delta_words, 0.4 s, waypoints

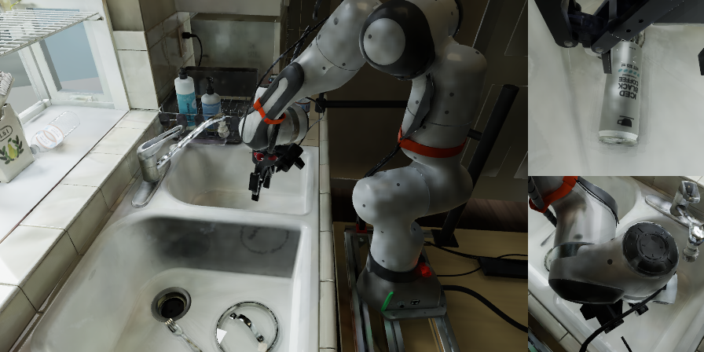R -11 707 859, -9 99 -11, 40 14 91, 79. Camera 657, 0 60 80, 100 0 0

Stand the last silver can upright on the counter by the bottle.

R left 28 down 27 near 5 tipnear 6 cw 6 tipleft 4 close 1
